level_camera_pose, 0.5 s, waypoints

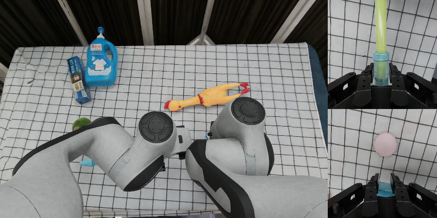R 165 746 149, -1 100 -3, 12 -2 -99, 22. L -23 739 123, -1 100 0, 11 0 -99, 26. Camera 852, -1 93 36, 100 1 0
R541686287499600497512498401022 L494685281499600500511500401026

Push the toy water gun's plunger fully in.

R535685286499600499512500401023 L495685281499600500512500401000
